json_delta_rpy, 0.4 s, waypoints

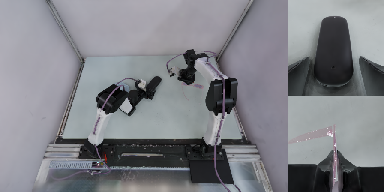R 428 -255 96, 15 11 -98, 97 -20 13, 4. L 436 -2 27, 81 -59 -6, -58 -81 10, 84. Camera -122 12 854, 51 3 -86, 1 -100 -3

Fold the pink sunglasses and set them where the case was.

{"right": {"position": {"x": -22.7, "y": 17.2, "z": -3.2}, "rotation": {"roll": 2.1, "pitch": 6.4, "yaw": -17.7}, "grip": 0.00}, "left": {"position": {"x": -14.4, "y": -55.1, "z": 19.3}, "rotation": {"roll": 5.0, "pitch": 3.5, "yaw": -20.8}}}
